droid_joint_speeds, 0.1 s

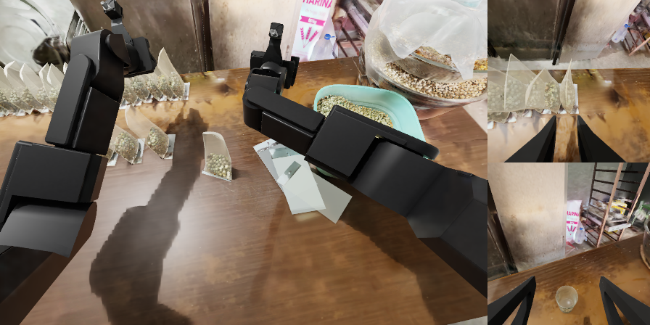R joints -48 3 66 -66 -43 -71 12, 744 -70 154, 93 -29 -21, -29 -96 4, 69. L joints 33 -20 -14 83 33 16 -63, 715 262 160, 73 -13 -67, 2 -98 21, 22. Torso joints 69. Base. Camera 218 26 517, 50 -1 -87, -1 -100 1

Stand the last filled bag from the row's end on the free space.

[0.00, 0.00, 0.00, 0.00, 0.00, 0.00, 0.00, 0.30, 0.11, 0.15, -0.08, -0.38, -0.01, -0.10, 0.25, 0.78, 0.000, 0.000, 0.000, 0.00]
